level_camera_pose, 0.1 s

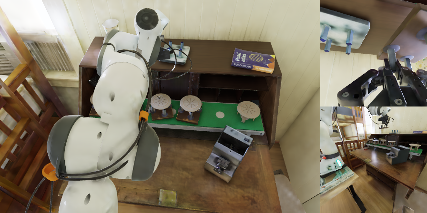R -73 562 843, -6 71 70, -100 -1 -8, 13. Camera 947, -3 77 63, 100 4 0
R482641461494571570400499492013

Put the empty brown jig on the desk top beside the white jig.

R483642464496571571400500494000
